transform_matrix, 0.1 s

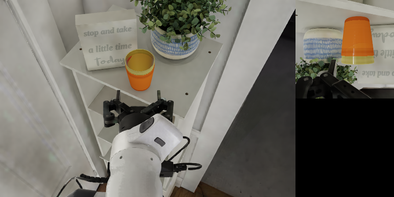R 493 93 603, 92 20 -34, -22 98 0, 88. Camera 141 -3 1131, 54 11 -83, 22 -98 1
matrix: -0.332 -0.216 0.918 0.493 -0.072 0.976 0.204 0.093 -0.941 0.002 -0.339 0.603; gripper: 0.088

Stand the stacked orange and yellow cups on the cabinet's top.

done
